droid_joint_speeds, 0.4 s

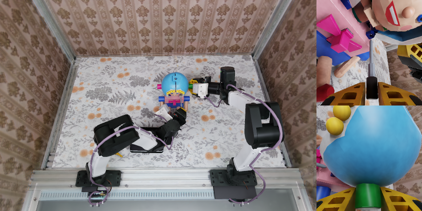R joints 4 99 56 7 -57 -82, 405 -134 160, 37 86 -34, 69 -1 73, 24. L joints -65 115 47 54 -39 -74, 299 -83 104, 88 -42 -21, 0 -45 89, 11. Camera -154 6 958, 49 2 -87, 0 -100 -3

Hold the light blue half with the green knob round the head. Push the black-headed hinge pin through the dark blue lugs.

[0.00, 0.00, 0.00, 0.00, 0.00, 0.00, 1.00, 0.02, 0.01, 0.01, 0.00, 0.02, 0.01, 1.00]
